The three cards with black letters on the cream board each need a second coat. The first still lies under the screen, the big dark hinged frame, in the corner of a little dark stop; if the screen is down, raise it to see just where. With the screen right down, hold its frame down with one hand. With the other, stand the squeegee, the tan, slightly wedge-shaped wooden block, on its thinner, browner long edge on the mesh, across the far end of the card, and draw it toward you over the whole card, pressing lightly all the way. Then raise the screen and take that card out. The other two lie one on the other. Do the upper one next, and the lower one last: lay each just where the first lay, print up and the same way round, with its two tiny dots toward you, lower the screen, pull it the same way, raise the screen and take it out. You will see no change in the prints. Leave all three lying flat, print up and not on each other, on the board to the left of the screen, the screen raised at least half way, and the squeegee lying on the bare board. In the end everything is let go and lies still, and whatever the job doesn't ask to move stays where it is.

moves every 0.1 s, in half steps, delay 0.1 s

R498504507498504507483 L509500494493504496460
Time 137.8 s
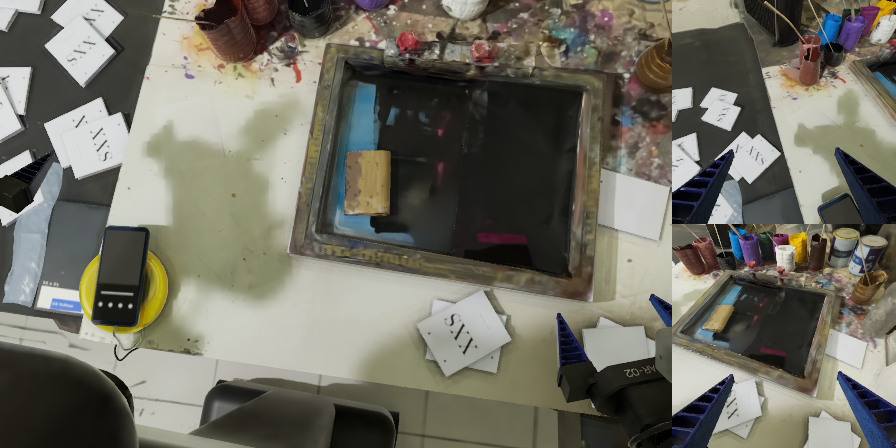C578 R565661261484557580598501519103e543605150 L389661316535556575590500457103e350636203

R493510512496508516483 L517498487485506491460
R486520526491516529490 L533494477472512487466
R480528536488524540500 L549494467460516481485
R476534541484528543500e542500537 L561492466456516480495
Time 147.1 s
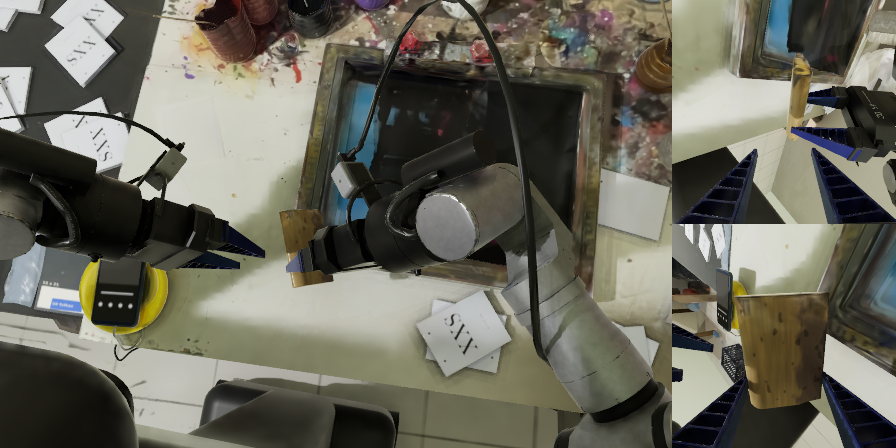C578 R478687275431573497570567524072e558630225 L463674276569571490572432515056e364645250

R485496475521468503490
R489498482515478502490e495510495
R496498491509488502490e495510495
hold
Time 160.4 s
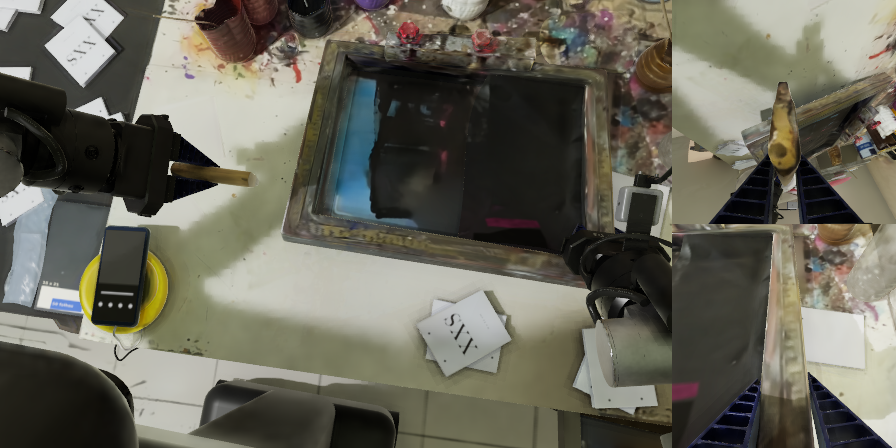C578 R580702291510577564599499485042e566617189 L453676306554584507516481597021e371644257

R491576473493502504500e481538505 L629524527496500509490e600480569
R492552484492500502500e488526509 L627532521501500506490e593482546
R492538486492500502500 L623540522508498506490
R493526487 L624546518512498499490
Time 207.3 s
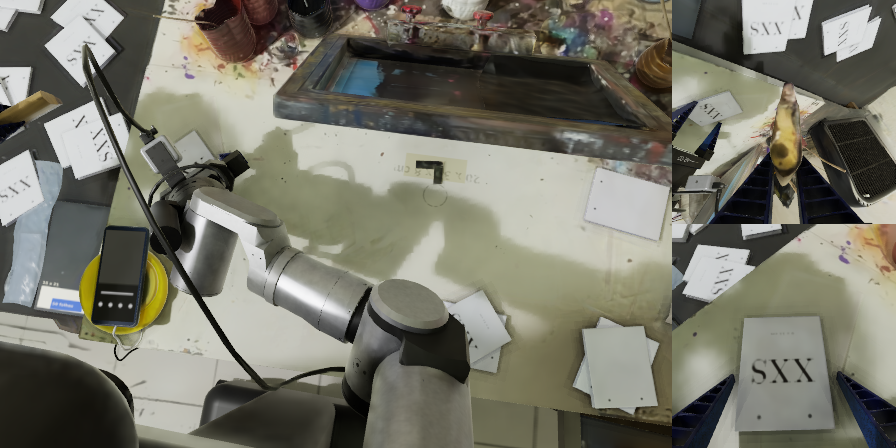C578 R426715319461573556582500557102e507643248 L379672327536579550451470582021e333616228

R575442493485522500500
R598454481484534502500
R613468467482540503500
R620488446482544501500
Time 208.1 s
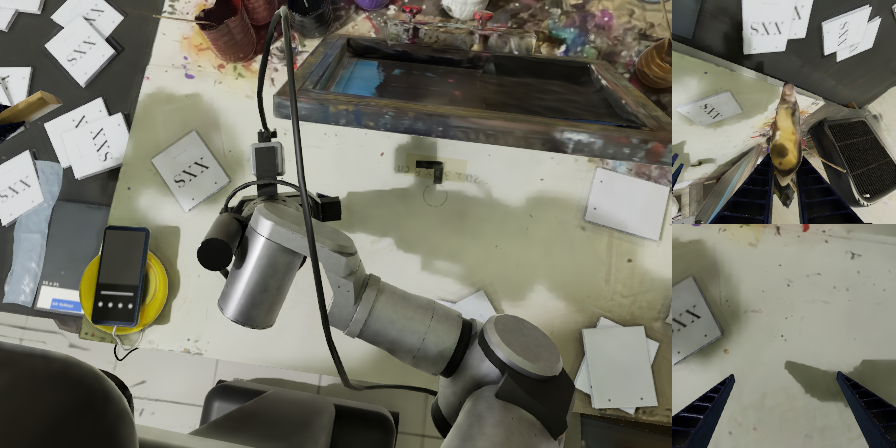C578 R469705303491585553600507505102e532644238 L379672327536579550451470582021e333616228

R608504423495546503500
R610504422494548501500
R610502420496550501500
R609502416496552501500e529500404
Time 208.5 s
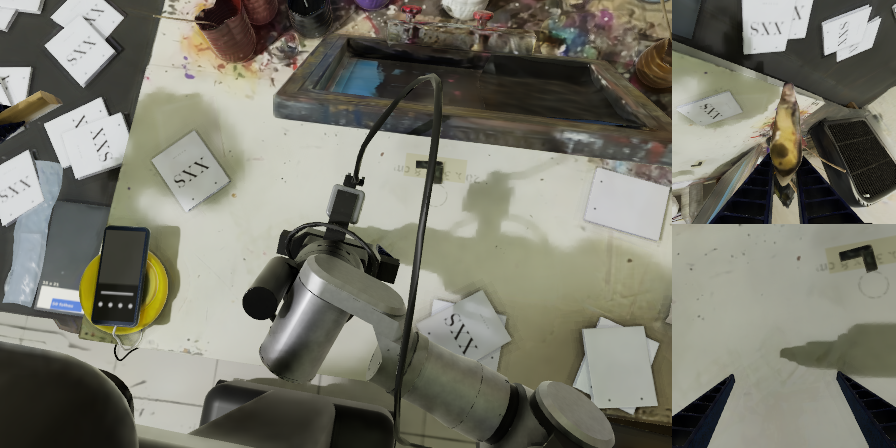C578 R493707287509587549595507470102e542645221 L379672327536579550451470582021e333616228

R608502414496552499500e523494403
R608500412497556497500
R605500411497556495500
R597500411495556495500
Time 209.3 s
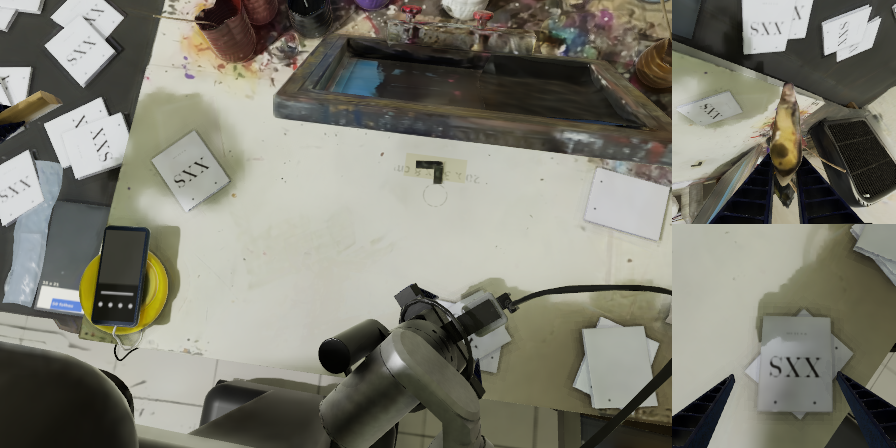C578 R532707254543587525550500413102e548641192 L379672327536579550451470582021e333616228

R507498494e490504486
hold
hold
hold
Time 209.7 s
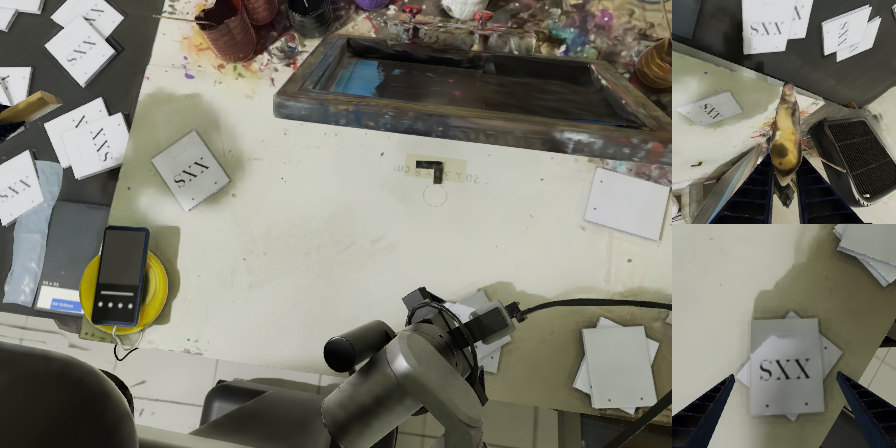C578 R533707253545587523546499411102e546642190 L379672327536579550451470582021e333616228

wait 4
R500506500
R500514500
R500526500
R498532499
R499530496
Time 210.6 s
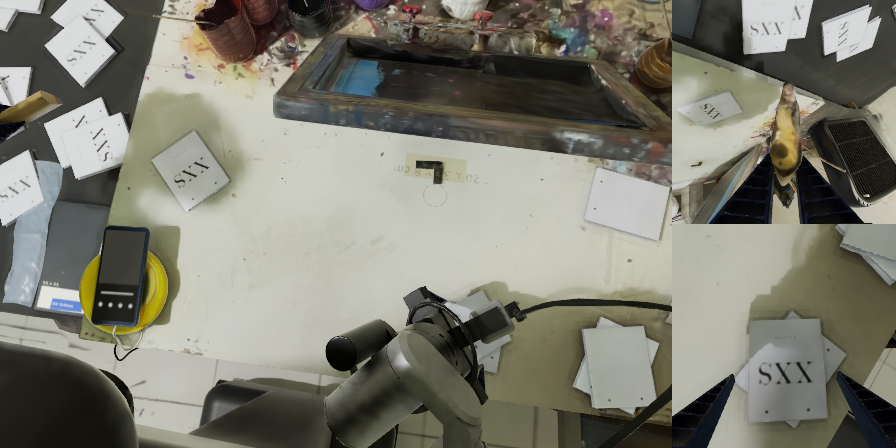C578 R534710253545586523546500411102e546642190 L379672327536579550451470582021e333616228

R499526496
R500518498e486506487
R498512499e486506487
R500506498
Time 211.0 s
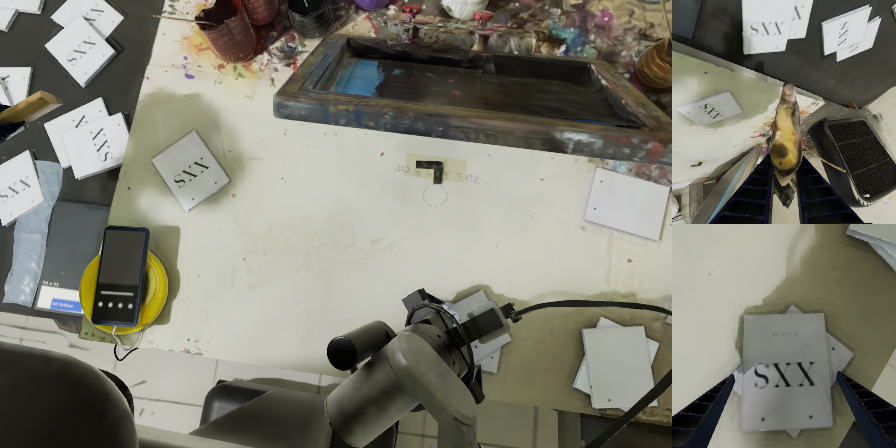C578 R533715253545586523546499411102e544643188 L379672327536579550451470582021e333616228

hold
hold
hold
R500502502500500500474
R500500500500500500474
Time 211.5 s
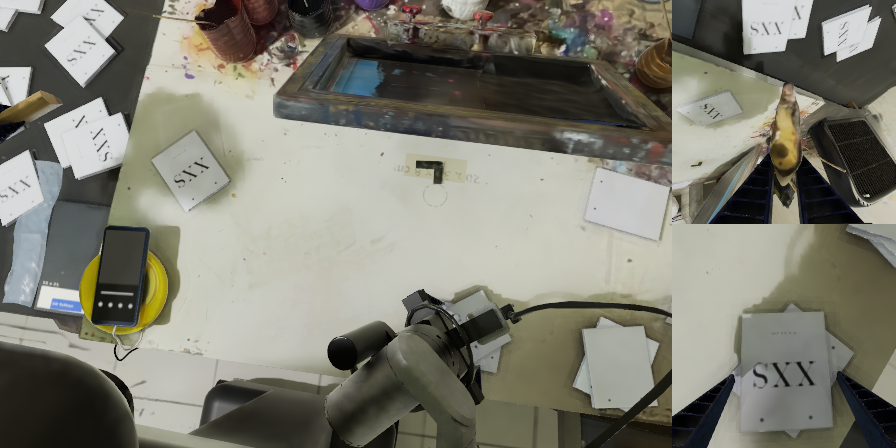C578 R533715253545587523546499411097e544643188 L379672327536579550451470582021e333616228

R500496500500500500485
R500494502500500502491
R499478511500494500491
R495462520500488500491
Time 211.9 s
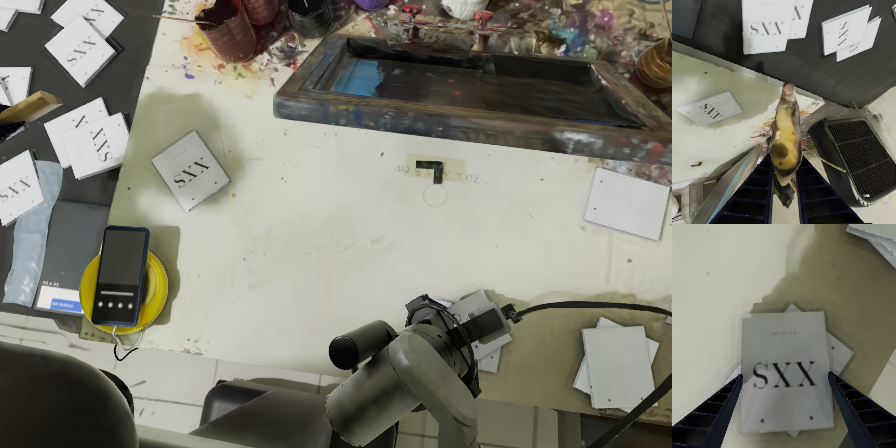C578 R533714253544587523547499412085e544643189 L379672327536579550451470582021e333616228

R480454559502472500490e506506531
R473452588502458500490e509506551
R463466611504448501490
R461480622504442499490
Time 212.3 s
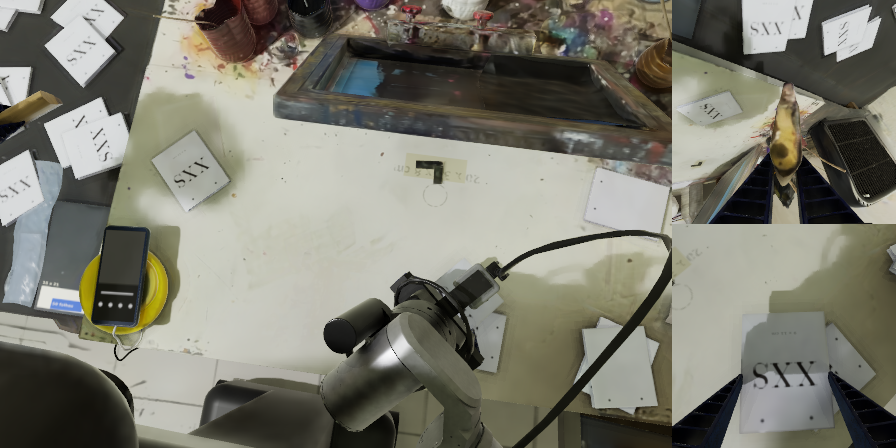C578 R529706266537587533567499426085e546643196 L379672327536579550451470582021e333616228

R457498623502442500490
R455508623501442498490
R457520614501446498490
R459528606501450498490
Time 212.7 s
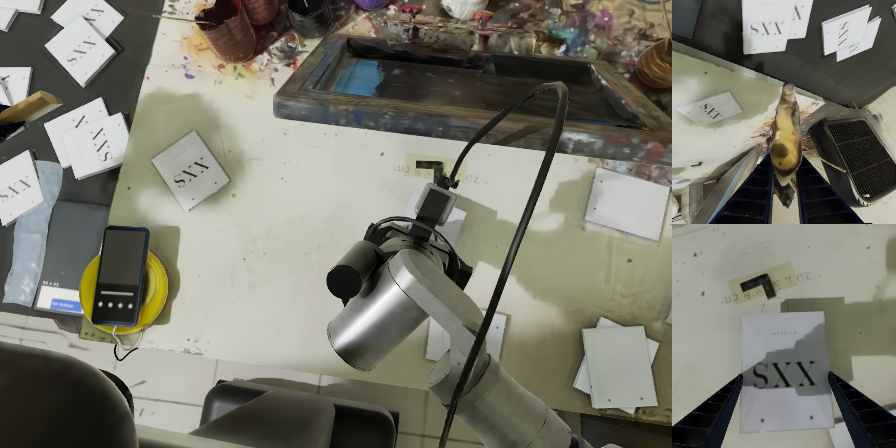C578 R519706291520586547592500461085e549642213 L379672327536579550451470582021e333616228

R471528573500464498490
R481522548500478498490
R491512521500490498490
R495502505
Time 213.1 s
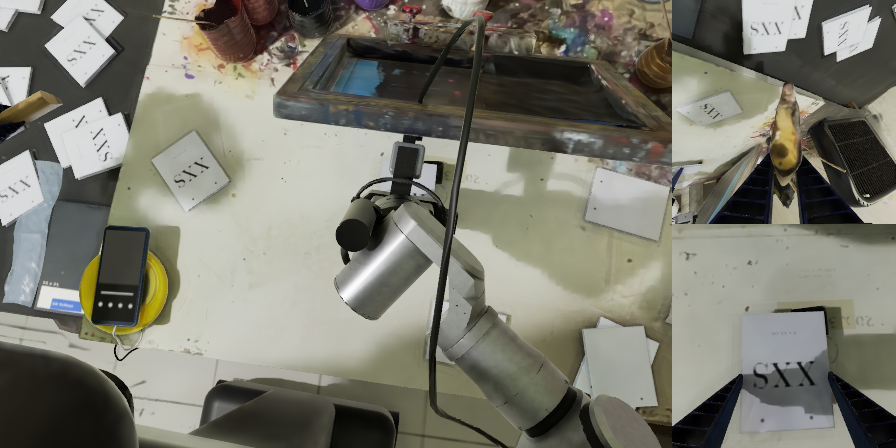C578 R513711305509586551599499484085e548640223 L379672327536579550451470582021e333616228

hold
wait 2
R500508500
R498516500
R498524500
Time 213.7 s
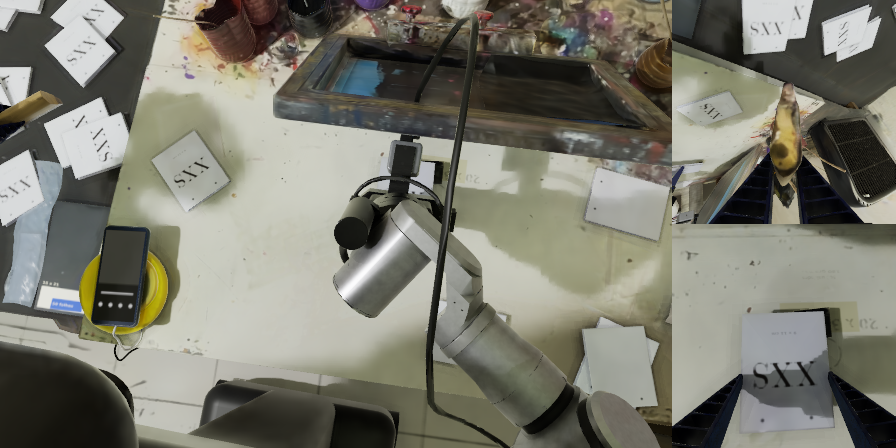C578 R513712305509586551599499485085e548641223 L379672327536579550451470582021e333616228

R500530498
R501524496
R501516496
R500508498
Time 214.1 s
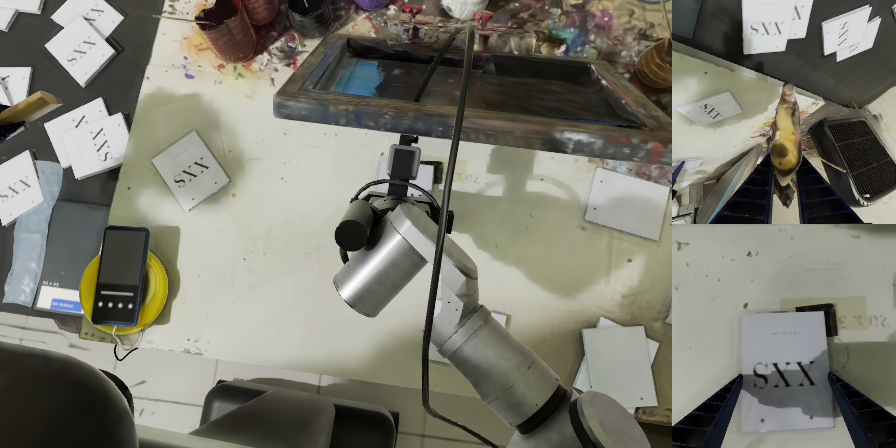C578 R513716306509586551599499485085e546642223 L379672327536579550451470582021e333616228

R499504496
hold
hold
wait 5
R500498500500500500519
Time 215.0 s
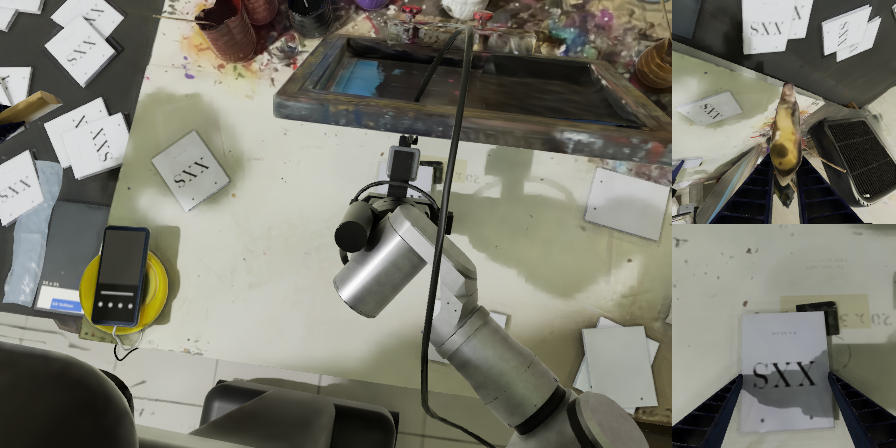C578 R512717305509586551599499485085e546642223 L379672327536579550451470582021e333616228

R500498500500500500519
R505478495502500501513
R508460492
R521438470507498502500
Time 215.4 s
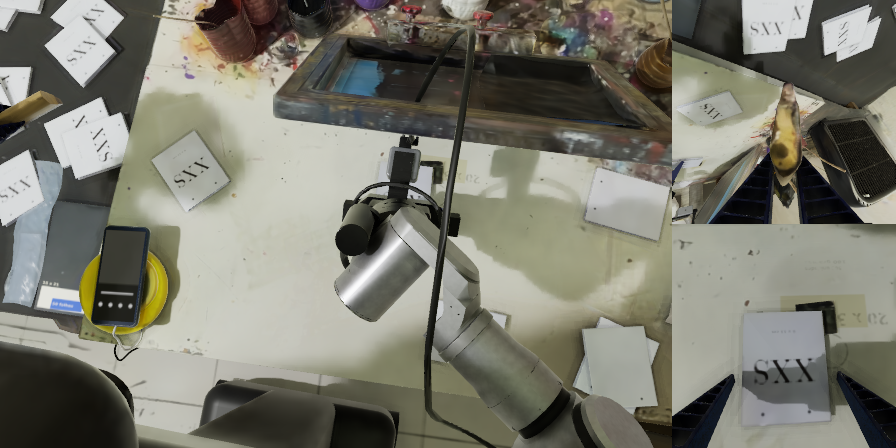C578 R513714304509586551599499485103e549640220 L379672327536579550451470582021e333616228

R532424448512494505500
R549422425510492508500
R556418420512492507500
R564408436506492507500
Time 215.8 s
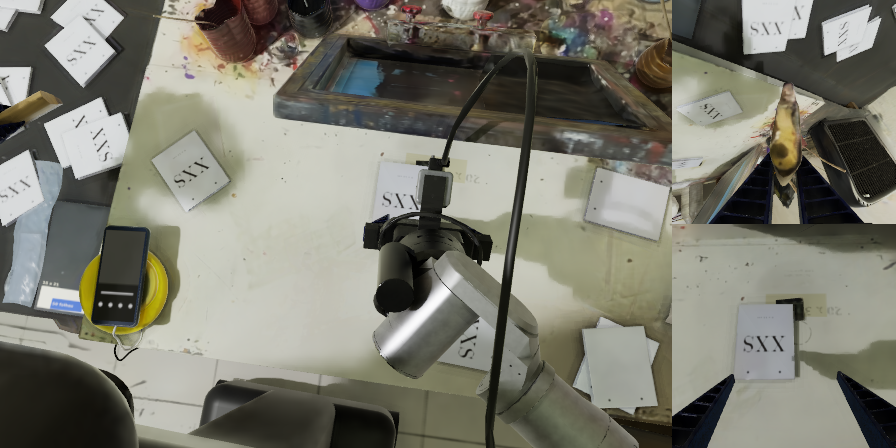C578 R521699292503582557599504489103e561628208 L379672327536579550451470582021e333616228

R564400452498492507500
R570384492492498500500
R566384508485500498500e527340524
R564372531486502493500e508358533
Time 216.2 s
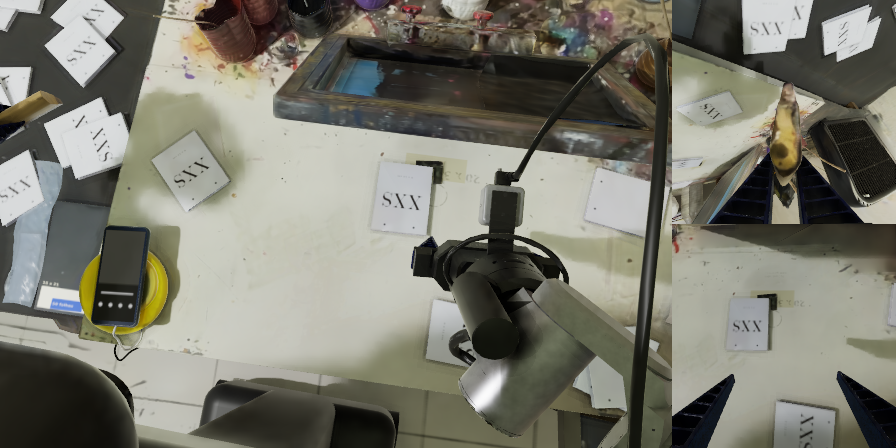C578 R534679283498586552599507492103e574597201 L379672327536579550451470582021e333616228

R565372535483506492500
R563370544489506490500
R563372546492508492500
R567384553495506495500
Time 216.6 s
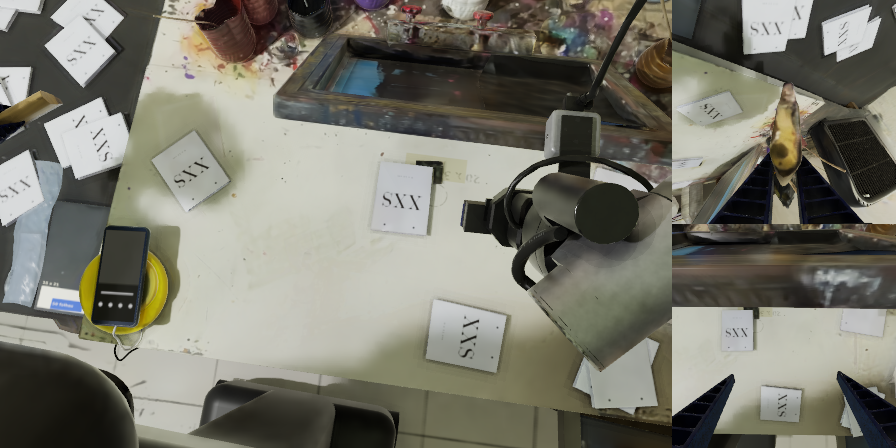C578 R547654288504592540599501488103e574576207 L379672327536579550451470582021e333616228

R570394564500504498500
R577430575498504500500
R582458586497504503500
R584506584491504504500
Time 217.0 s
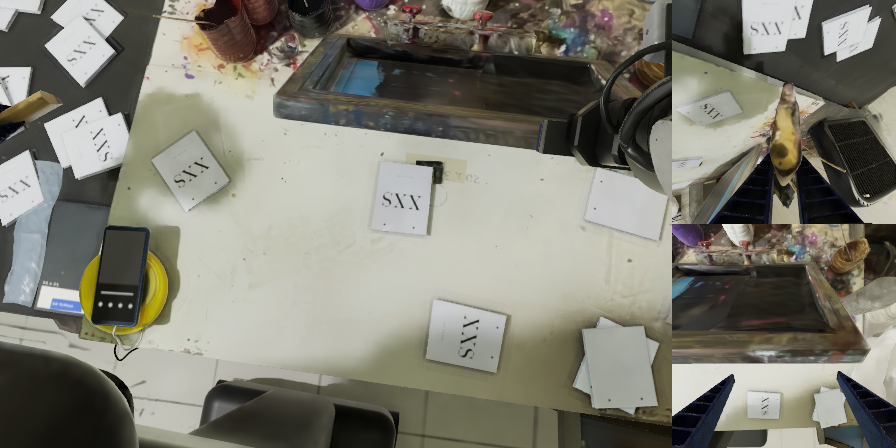C578 R563637301506593536599499486103e573583219 L379672327536579550451470582021e333616228

R583538580489504505500
R572574554485504506500
R564588533483504504500
R543584507486502503500
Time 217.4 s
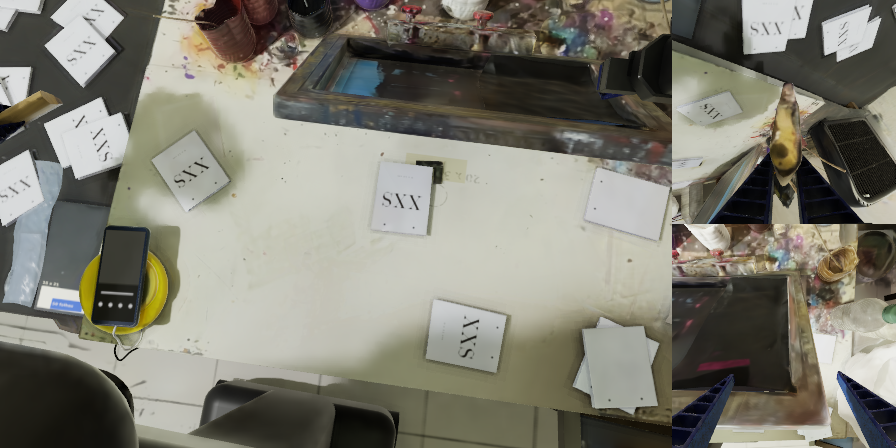C578 R579648315504596527599500486103e568592237 L379672327536579550451470582021e333616228

R523572492492502502500
R512548489
R501528489
R499508496e504494493
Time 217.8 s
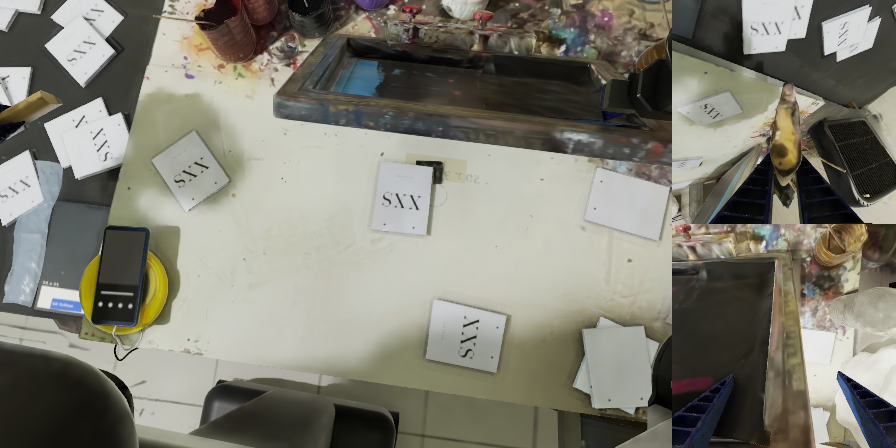C578 R583661314504598522599500485103e565596241 L379672327536579550451470582021e333616228

Re503490497
R502496501
R499496504
R499496504
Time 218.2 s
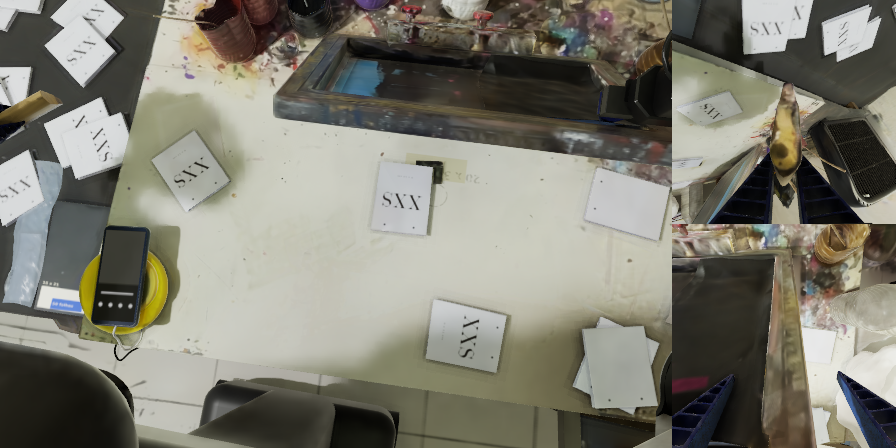C578 R583662313504598521599500485103e566596240 L379672327536579550451470582021e333616228

R501496504
hold
hold
hold
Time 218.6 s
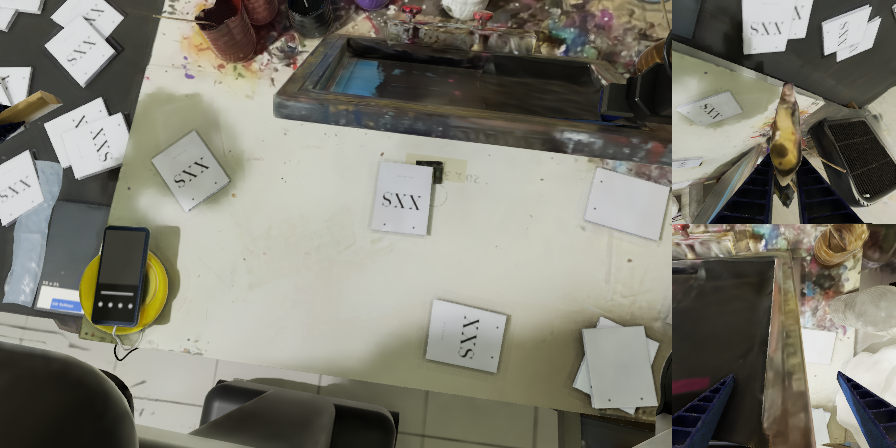C578 R583661314504597522599500485103e566595240 L379672327536579550451470582021e333616228

hold
R500500500500500500460
R500500500500500500460
R500500500500500500460
R500500498500500500471
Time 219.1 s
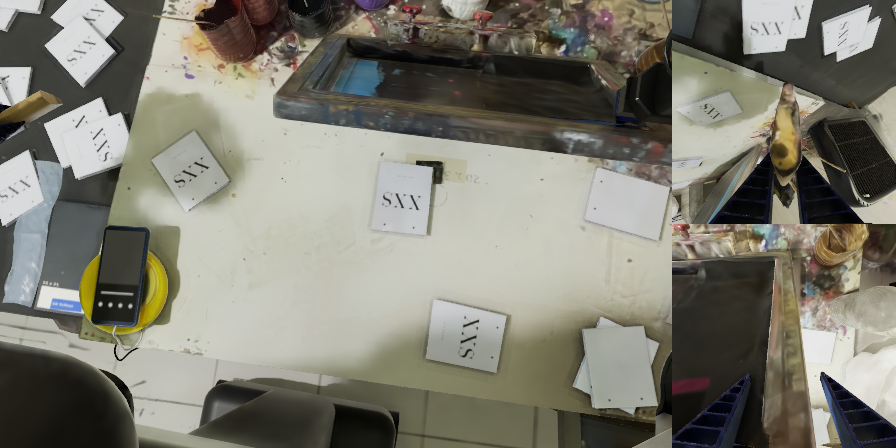C578 R583661314504597522599500485064e566595240 L379672327536579550451470582021e333616228

R497510488502500500483 L521502501498504499490
R496520478504500499494 L543504499496508499490
R493538458508500500500 L585504501494514500490
R491554442512500499500 L617506499493520498490
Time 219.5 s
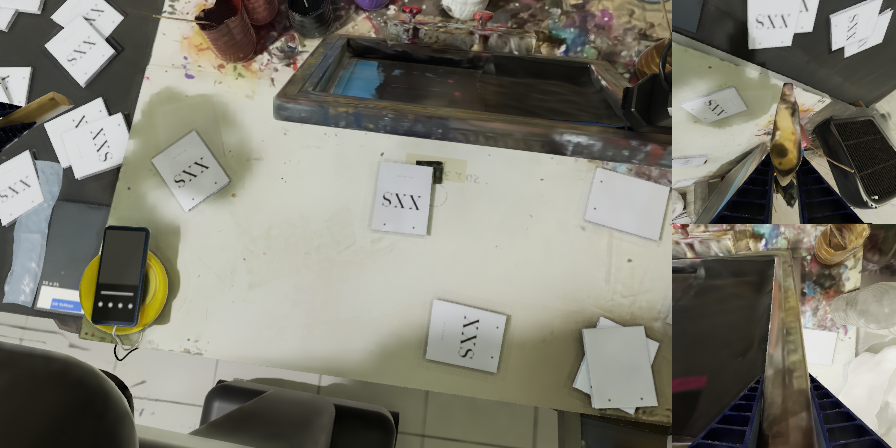C578 R583663312504597526599500484041e569596234 L385673327538580547454473584021e334617232

R490572430514498497500 L636506498495526495490
R486576431517498496500 L640510497493524496490
R487582433520500497500 L642510497493522498490
R486586438520498497500 L640510497496524499490
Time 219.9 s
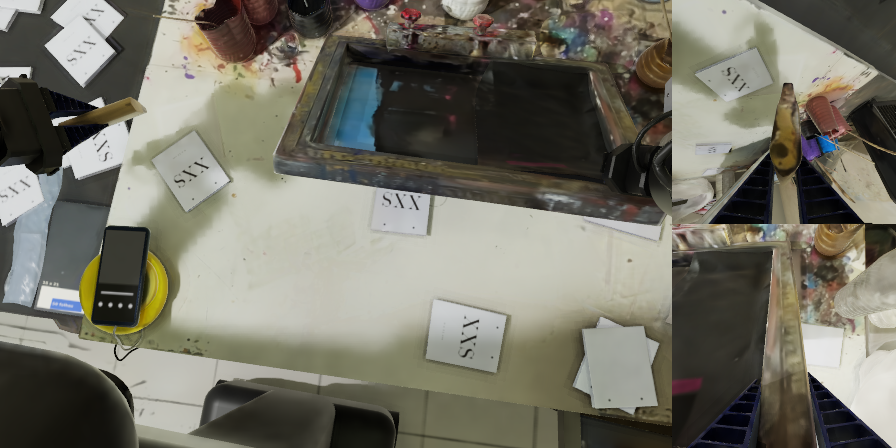C578 R582676301507591540599500484041e574595214 L412675327546581536467478592021e341623246

R487588443520498497500 L639512495498524499490e578552569
R488592445520500497500 L639512495500522498490e586552562
R490594453520500497500 L643514492500520498490
R489596457518500499500 L638516491500520500490
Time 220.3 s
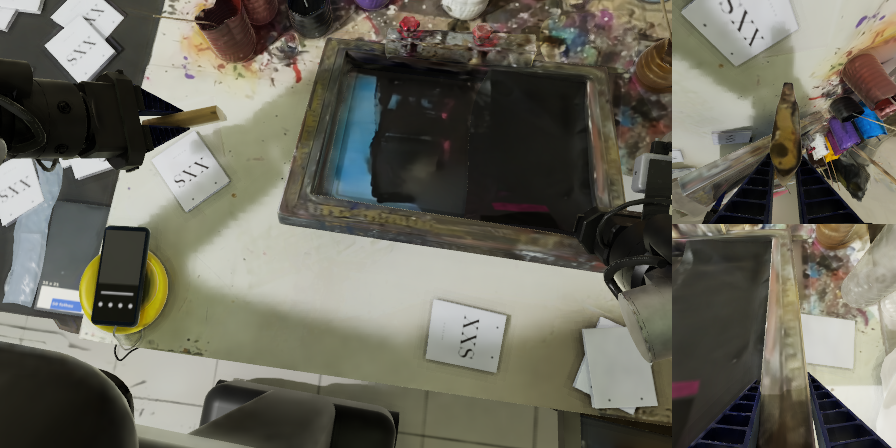C578 R580693293509582556599499485041e574596201 L441678326552581527482480596021e356632260

R492590467513502501500 L638518489502520500490
R495586474506502500500 L636520490504520501490
R498566484498502500500 L637524487504520501490
R499552488494502501500 L637526487506518500490e612522519
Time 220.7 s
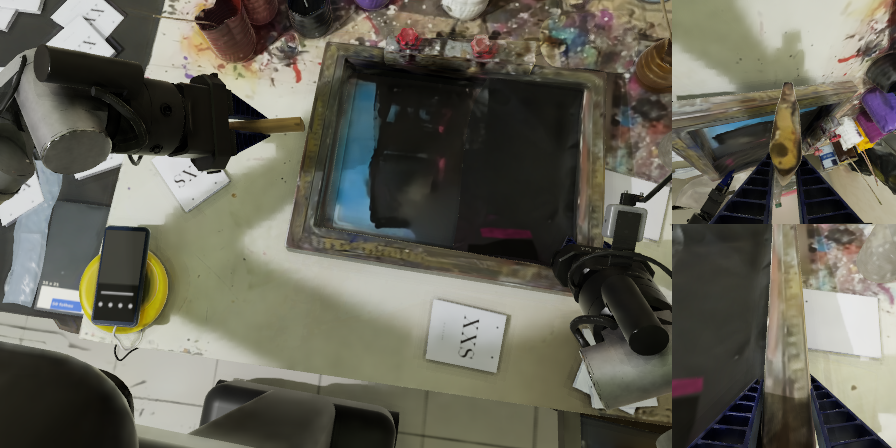C578 R579710288510577563599500485041e570611194 L469683324555581521496478597021e376637270

R501530496 L632530484508518500490e612520508
R500520494 L631536481506518499490
R499510496 L627544486508516498490
R499506496 L624550485510514498490
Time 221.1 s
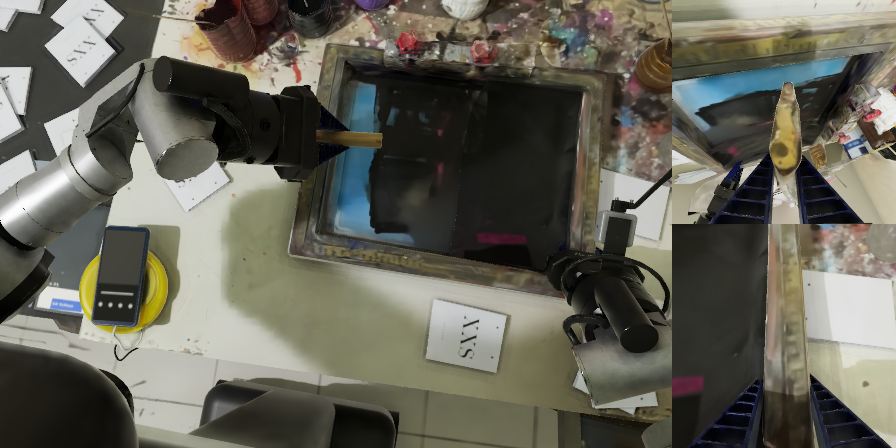C578 R579716287510578562599500484041e568615195 L496689321558579518508472596021e398639272

R499504496 L595554486506512499490
R499504496 L569556488504508501490
R499504496 L532544498
R501504496 L513530495e511484512
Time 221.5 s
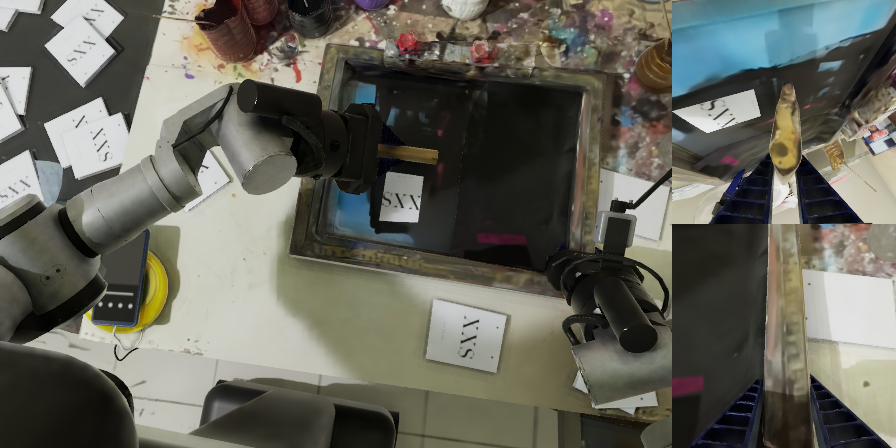C578 R579716287510578562599500484041e568615195 L514700319560578518515467593021e414638271

R500504498 L502514501e498486515
R500504498 L497504503
R499502496
R501502496
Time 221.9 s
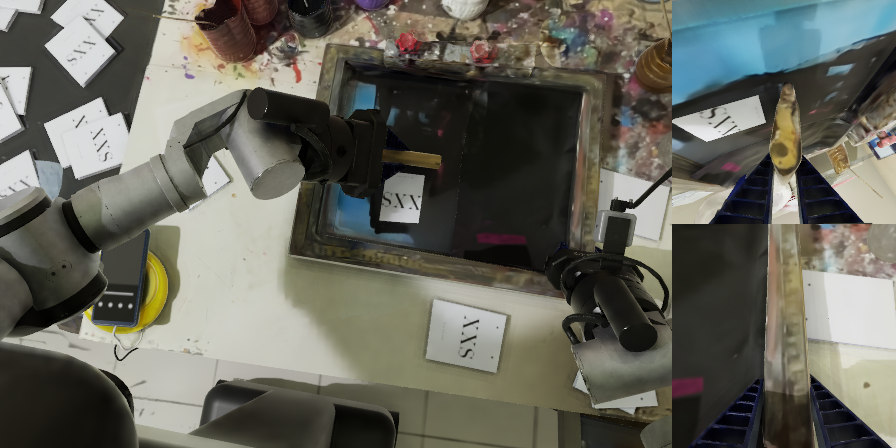C578 R579716287510578562599500484041e568615195 L515703319560578518515467593021e415636273

R501504496
R501504496
R501502496
R501502496
R501502496
R499502496
R499502496
R501502496
R501502496
R499502496498500500493 L502508500
R499502496498500500493 L502514500
R500502500498500500495 L501518498
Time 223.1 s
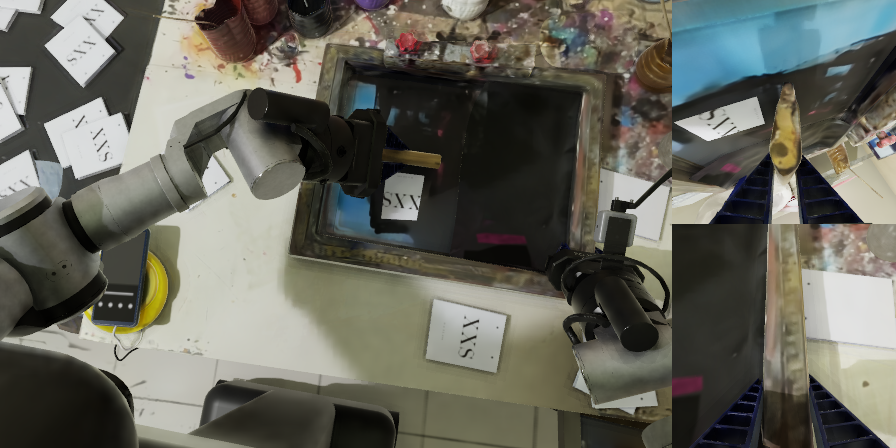C578 R579716287510578561599500484039e569615195 L515703319560578518515467593021e416636273

R498502500498500500495 L501520498
R498502500500500500495 L501518498e501490510
R498502500500498500506 L501512496e499486513
L497506503
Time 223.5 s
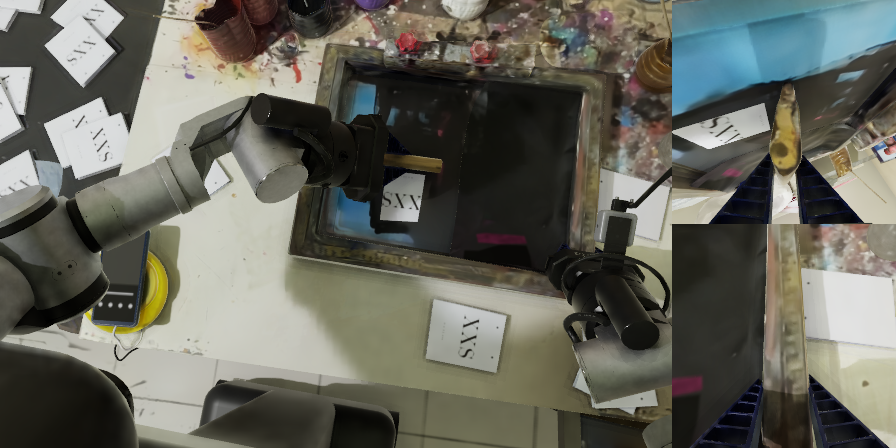C578 R579716287510579561599500484039e569615195 L516706318560578518515467593021e416635273

L498506500
L496506501
L498504499
L498504499
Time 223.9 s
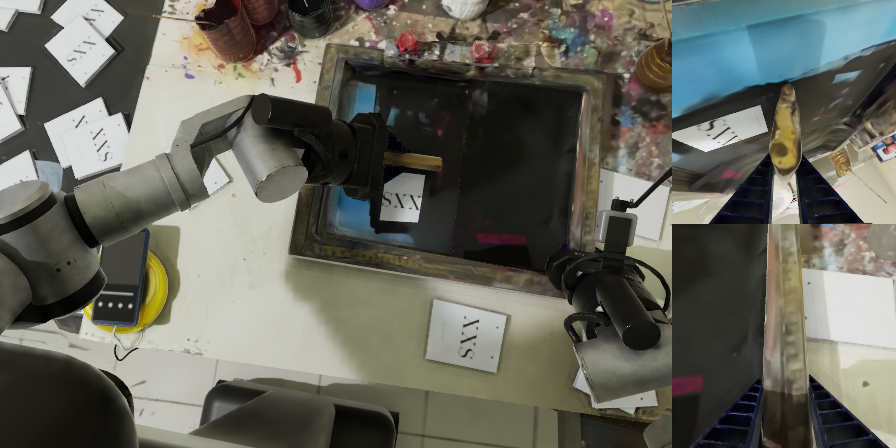C578 R579716287510579561599500485039e569615196 L516706319560578518515467593021e416635274

L498504499
L498504499
L498504499
L498504499
L498504499
L498504499
L498504499
L498504499
L497504497
L497504495
L497504486498502500490
L496504483
L495504481496500501490e486496510
L495504479e487492512
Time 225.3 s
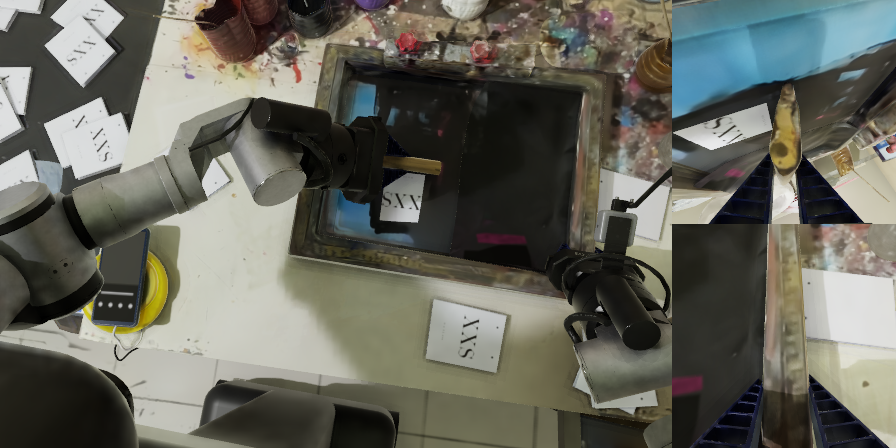C578 R579716287510579561599500485039e569615196 L516706317561578517515468593021e415635274

L493504479497502503490
L495504479
L495504479496500501490
L494504477
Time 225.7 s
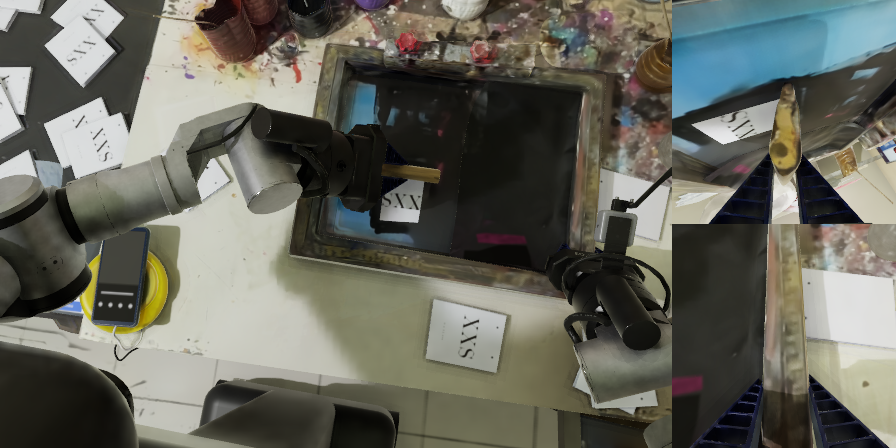C578 R579716287510579561599500485039e569615196 L515706313560578516515470594021e413634275

L494504477496502501490
L494504477494502501490e492494508
L495504479e490492511
L495506481
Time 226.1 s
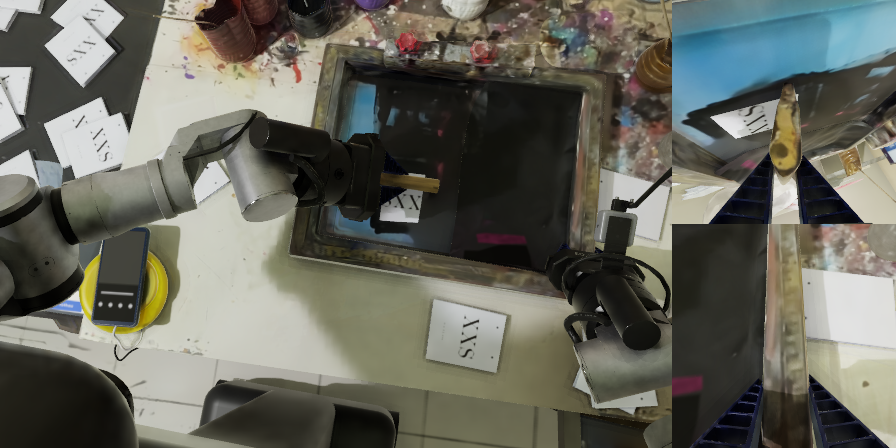C578 R579716287510579561599500485039e569615196 L514706310560579513515472595021e411634276

L495504479497502503490
L494504477
L492504477
L494504477496500501490
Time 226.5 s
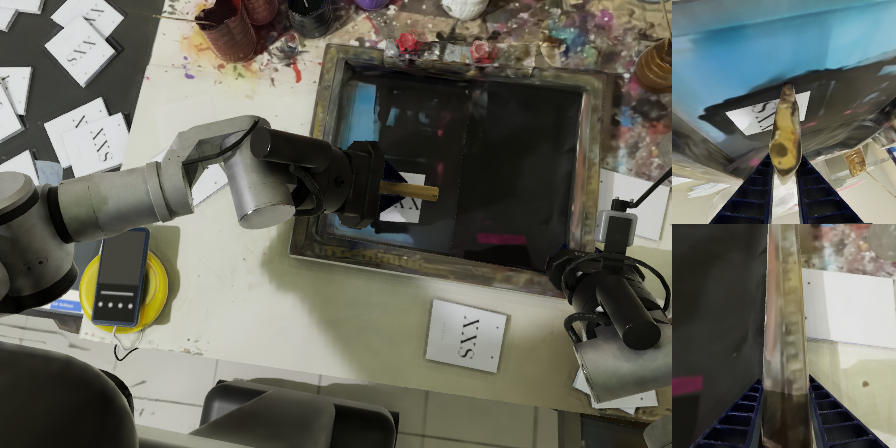C578 R579716287510579561599500485039e569615196 L514706306560579512516473595021e410634276

L494504477
L494504477
L494506477496500501490e491494506
L494504477e492492508
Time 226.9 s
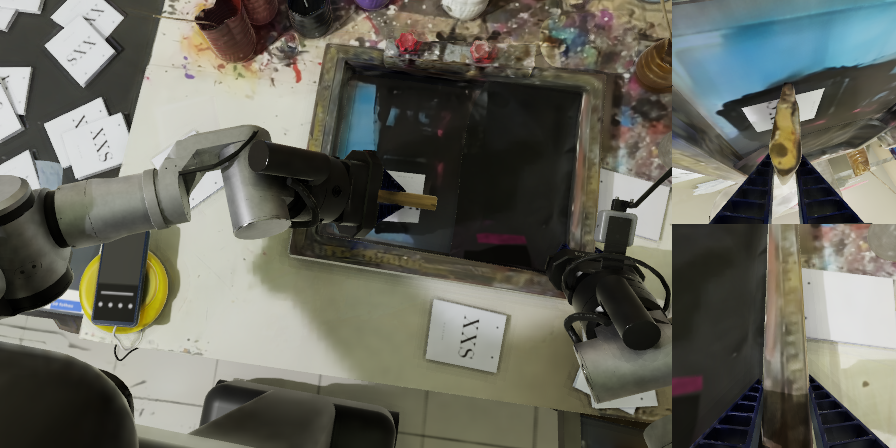C578 R579716287510579561599500485039e569615196 L513706303560579511515475596021e408635276

L493506479497502503490
L494504477
L492504477
L494506477496500501490
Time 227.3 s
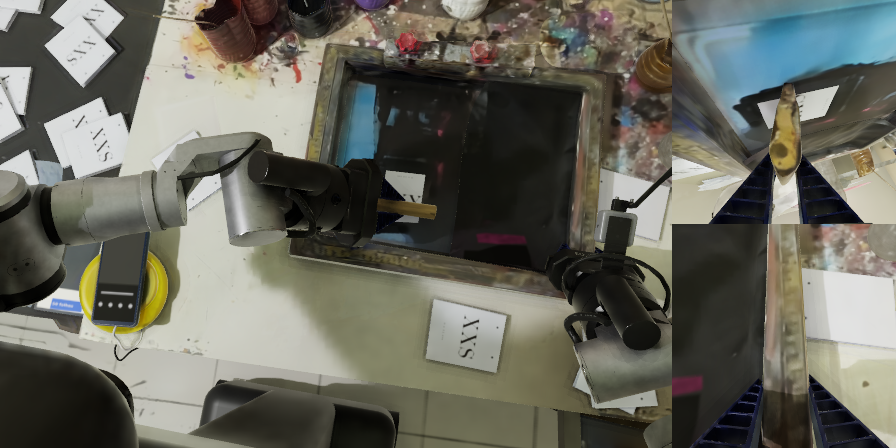C578 R579716287510579561599500485039e569615196 L513706299559580510516477596021e407634277

L494506477
L494504477
L492504475496502501490
L492506477
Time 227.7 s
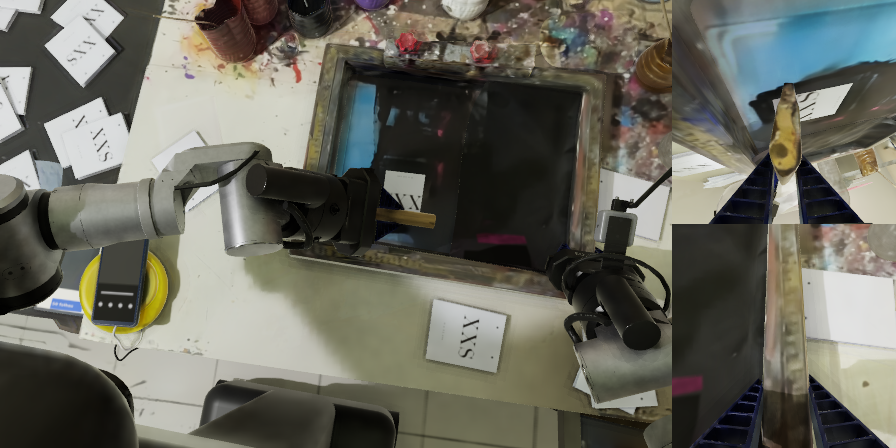C578 R579716287510579561599500485039e569615196 L512706296559580509515478596021e405635276

L493506479496500501490
L494506475e495496503
L492506475495500503490e495496505
L492506477
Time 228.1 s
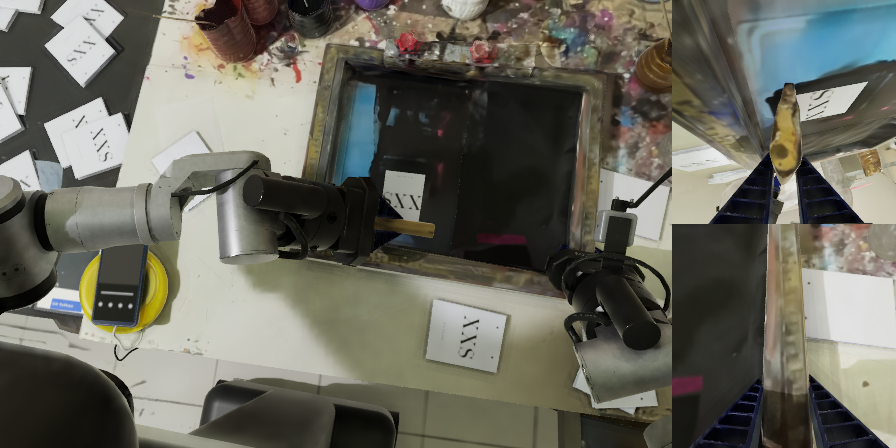C578 R579716287510579561599500485039e569615196 L512706292560580507515480597021e404636276

L492506477
L492506475496500501490
L492506475
L493506479496500501490
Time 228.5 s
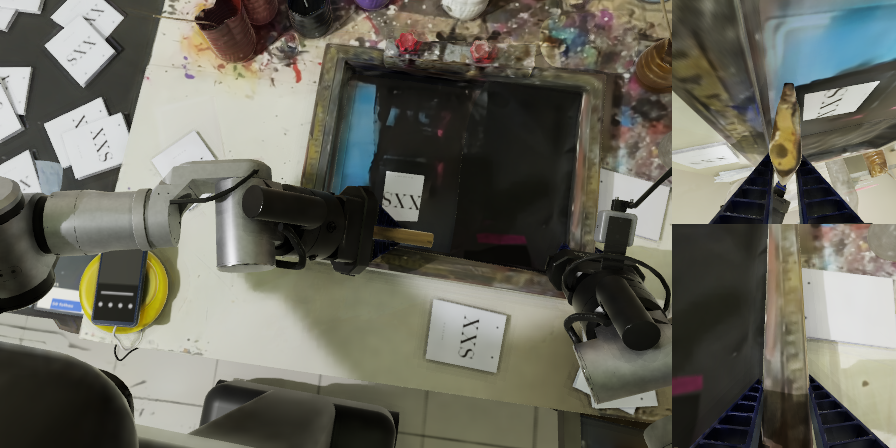C578 R579716287510579561599500485039e569614195 L511706289559580506515482597021e403636276

R499504502 L493506481
R499504502 L492506486
L494506491
R499504504 L494506493e501494506
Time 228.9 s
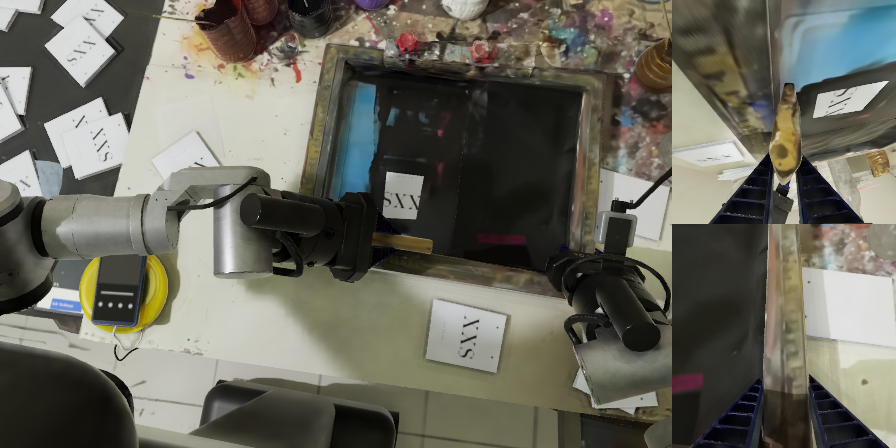C578 R579716286510579561599500485039e569614195 L511706286559580505515482597021e403637275

R499504504 L495506495e501494506
R499502504 L495506495
R500504506 L495506495
R500502506 L495506495
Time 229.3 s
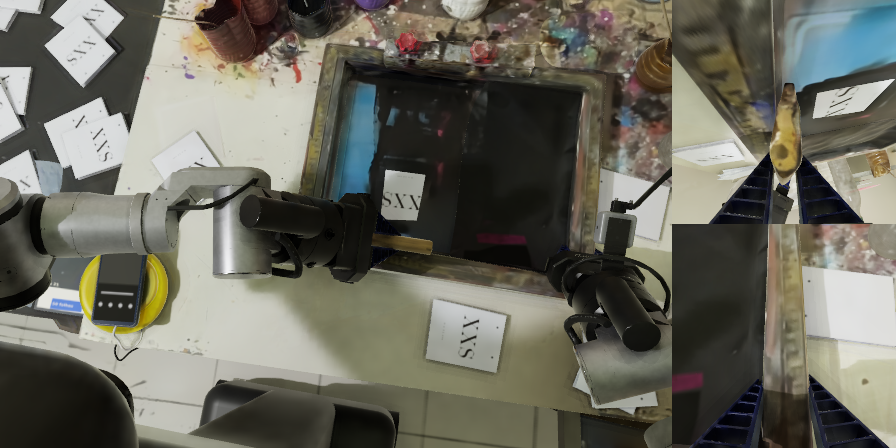C578 R579716286509579561599500485039e569614195 L511706286559580505515483597021e402636276

R500506508e497508505 L495506495
R500502508 L495506497
R501506512e498510507 L495506497
R500502508 L495506497
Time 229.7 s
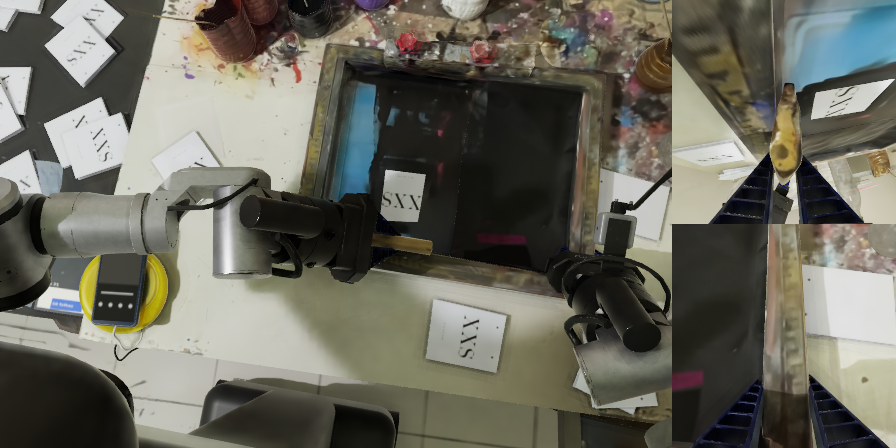C578 R579716286509579560599500485039e569614195 L511706286559580505515483597021e402636276

R500504508e497508505 L495506495
R500504508e497508505 L495506495
R500502508 L495506497
R501506512e498510507 L495506497
